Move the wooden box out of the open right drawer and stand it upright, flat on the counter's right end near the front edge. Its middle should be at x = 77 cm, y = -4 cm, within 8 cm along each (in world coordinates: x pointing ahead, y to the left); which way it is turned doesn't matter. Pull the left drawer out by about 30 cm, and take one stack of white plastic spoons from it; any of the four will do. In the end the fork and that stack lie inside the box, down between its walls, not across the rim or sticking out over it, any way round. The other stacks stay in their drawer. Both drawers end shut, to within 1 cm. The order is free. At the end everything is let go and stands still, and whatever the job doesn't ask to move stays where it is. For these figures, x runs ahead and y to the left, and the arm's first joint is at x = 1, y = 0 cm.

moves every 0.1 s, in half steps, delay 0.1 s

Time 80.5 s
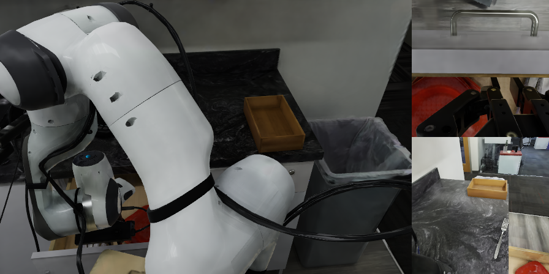C539 R434720393501600500400501491020e451554362

R503492497
hold
R501504503
R499506502
R497506501
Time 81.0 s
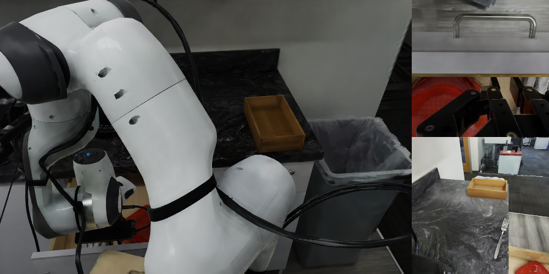C539 R434718392500600500400500491020e453551362

R497506501
R497506501
R497506501
R499506502
R499506502
R499506502
R499506502
R499506502
R497504501
R497504503
hold
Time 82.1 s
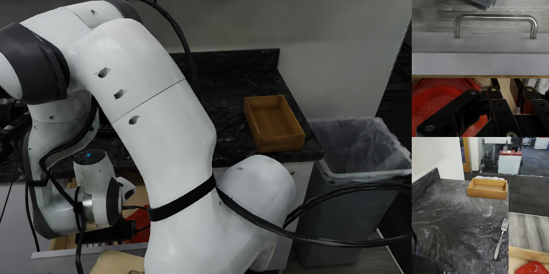C539 R434718392500600500400500491020e453552362

hold
hold
hold
hold
R486500523500508500500
R473500546498516499500
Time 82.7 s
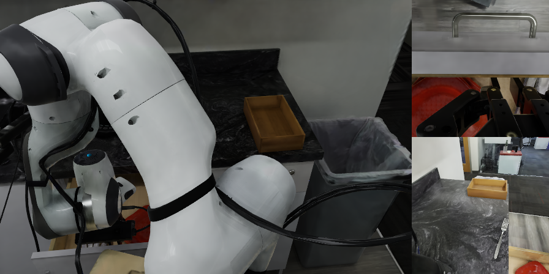C539 R434718392500600501400500491020e452552362

R455502576498528499500
R441506594496538499500
R440508590496536499500
R446510577496532499500
R467512546497522497500
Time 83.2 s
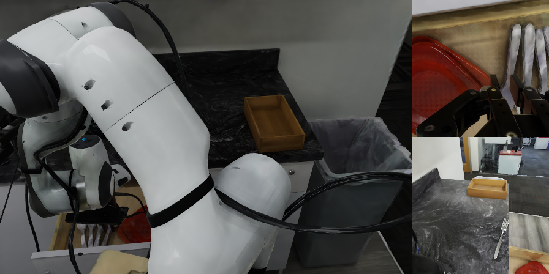C539 R426718407499600501400499507020e449555360

R485512520497514497500
R495510503497508497500
R500506494497506497500
R502502494497506497500
R500500494497506497500
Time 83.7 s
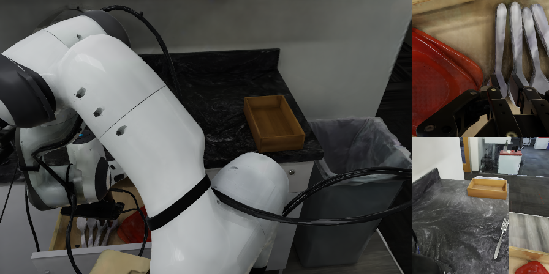C539 R423719412499600501401499513020e447558360

R499498496
hold
hold
hold
hold
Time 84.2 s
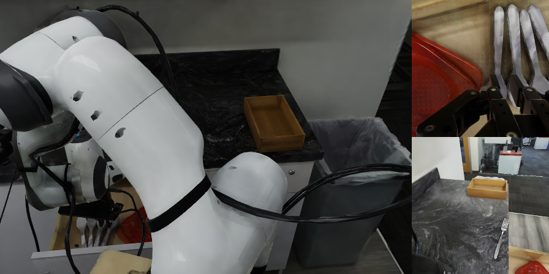C539 R422719411500600500401500516020e446558359

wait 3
R503520499500494500500
R503540499500488500500
R503556499500488500500
R499564502499490502500
R497560510501494503500
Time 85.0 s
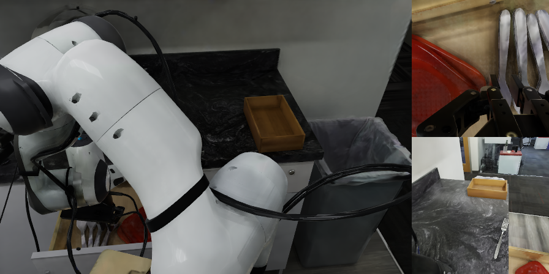C539 R423723410501600498401502513020e445561360

R496552513503494503500
R494534513505494504500
R492518512505496504500
R493508510505496506500
R493502508503496505500
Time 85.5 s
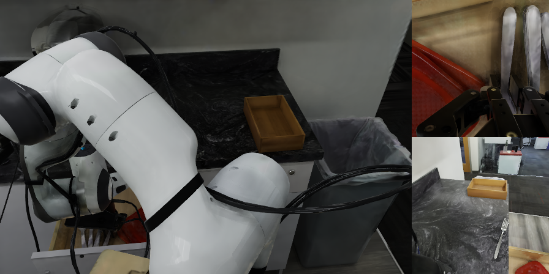C539 R424731410502600498401502512020e444568363

R494500506503496505500
R496500507503496503500
R496500505
hold
R500500500502498501479
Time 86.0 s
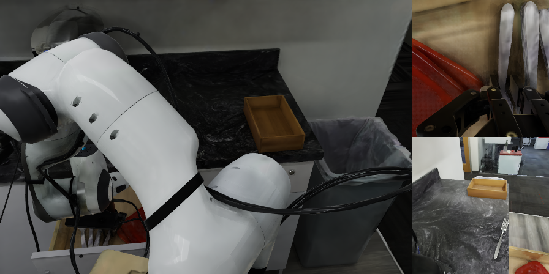C539 R423731411501600499401501511020e444568364

R500500500500500500479
R503500499500500500481
R503500499500500500488
R503500499500500500488
R503500499500500500488
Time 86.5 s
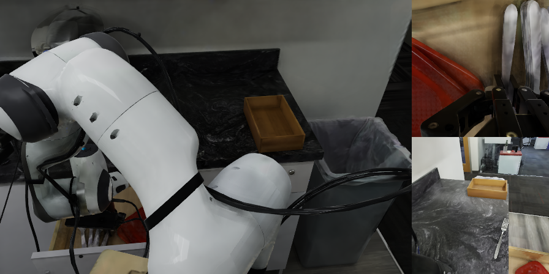C539 R423731411500600500401500510011e445568364

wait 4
R503500497
R503500497
R503500497
R503500497
R503500497
R503500497
R503500497
hold
R503476497
R503450497
R510412503498498499490
R513374511
R535356522498494499490
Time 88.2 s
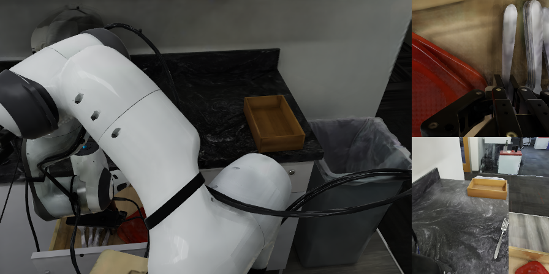C539 R424727412500600501401500510011e446565364

R556352528496494501490
R586354540496494501490
R608358549494494500490
R619362555494494500490
R620362557493494502490
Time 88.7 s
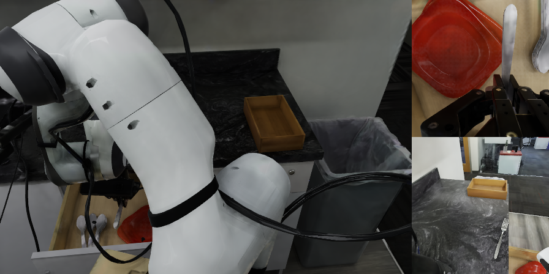C539 R438706423501600503400501506011e455548361

R621368561492494504490
R619372563494494505490
R622384566494494505490
R624394571494494505490e595446497
R627408576494494505490e588460507
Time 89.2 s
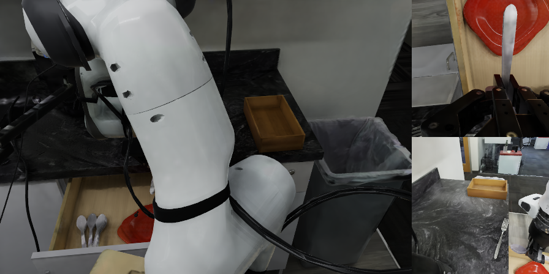C539 R464686438502600501400502503011e471536361

R629418583497494503490
R632430594497494503490
R632442599497494503490
R632454605497492501490
R637464611496492501490
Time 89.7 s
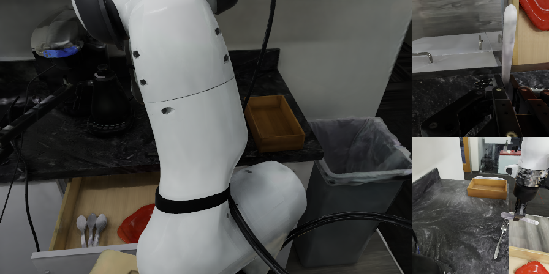C539 R492675453500600501400500499011e485533365

R640474616496492499490
R640480620496492499490
R640484622496494499490e546564580
R637484623496494499490e554572582
R636484627498494499490
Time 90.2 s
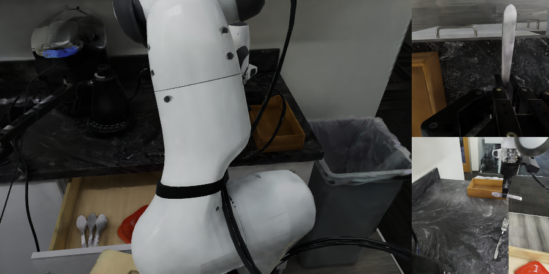C539 R521670470500600501400500495011e495539375

R638484628496492499490
R638484628496492499490
R635484629496490499490
R619496620496492499490
R602508610498492499490
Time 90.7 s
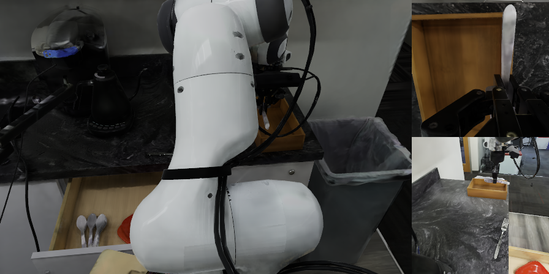C539 R550667488500600500400500492011e507552387

R570536591498494499490
R545556577498494499490
R517578558
R498590546
R486584538
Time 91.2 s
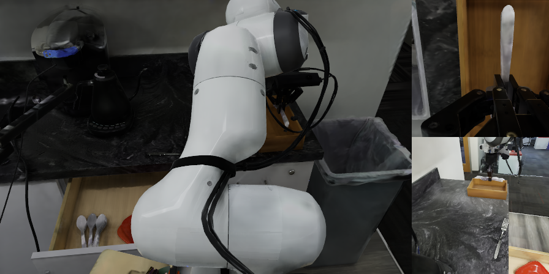C539 R566678498501600499401500490010e518571396

R483572534
R483552533
R485536533
R486516531
R486502531
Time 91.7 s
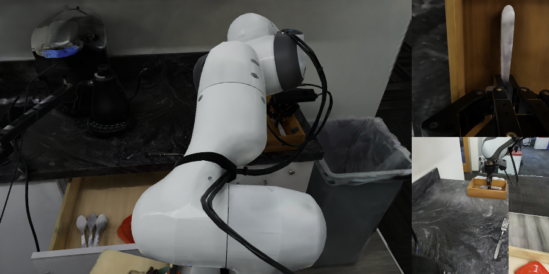C539 R566690499500600497401500489010e520580398

R487496529
R485496527
R484496524
R484496524
R485496520
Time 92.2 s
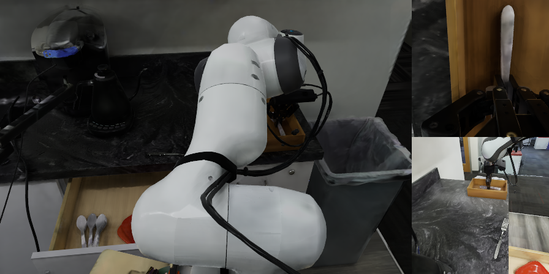C539 R565690500500600499401500489010e520582398

R489496513
R494498506
R496498499
R497498495
R498498493
